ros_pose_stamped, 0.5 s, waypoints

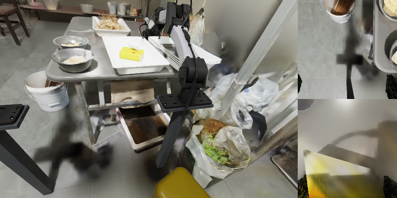R 693 -342 27, 71 15 -69, 34 -93 15, 80. L 271 358 312, 45 0 -90, 2 -100 1, 94. Camera -334 -31 342, 71 -28 -64, -26 -96 13
right_pose: {position: {x: 0.6932, y: -0.3416, z: 0.0267}, orientation: {x: -0.899, y: -0.190, z: -0.394, w: 0.002}}
right_gripper: {position: 0.0802}
left_pose: {position: {x: 0.2713, y: 0.3581, z: 0.3122}, orientation: {x: 0.973, y: 0.013, z: 0.229, w: 0.002}}
left_gripper: {position: 0.0940}

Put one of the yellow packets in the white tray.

right_pose: {position: {x: 0.6927, y: -0.3403, z: 0.0288}, orientation: {x: -0.898, y: -0.194, z: -0.395, w: 0.005}}
right_gripper: {position: 0.0648}
left_pose: {position: {x: 0.2712, y: 0.3581, z: 0.3122}, orientation: {x: 0.973, y: 0.013, z: 0.229, w: 0.002}}
